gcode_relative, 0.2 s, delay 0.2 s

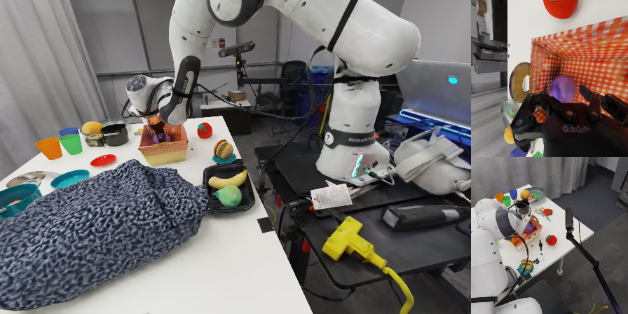R 580 -473 43, -3 -59 -81, -18 80 -58, 80. Camera 412 474 418, -16 -86 -48, -98 20 -3

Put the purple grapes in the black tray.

G91 G1 X0.1 Y-0.6 Z0.1 A0.1 B0.0 C0.1 S79.5
